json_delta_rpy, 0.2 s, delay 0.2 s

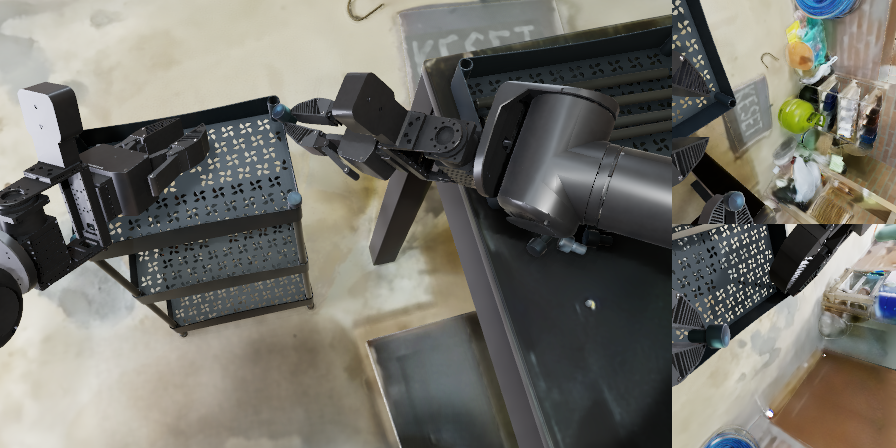R 541 -6 777, 51 70 -50, 86 -46 23, 10. L 540 130 782, 67 -57 -48, -47 -82 32, 34. Camera 147 -4 1467, 35 -4 -94, -12 -99 0

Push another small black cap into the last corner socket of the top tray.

{"right": {"position": {"x": 4.4, "y": 31.3, "z": -14.7}, "rotation": {"roll": 6.3, "pitch": 0.8, "yaw": -4.9}, "grip": 0.00}, "left": {"position": {"x": 0.3, "y": 0.2, "z": -0.2}}}
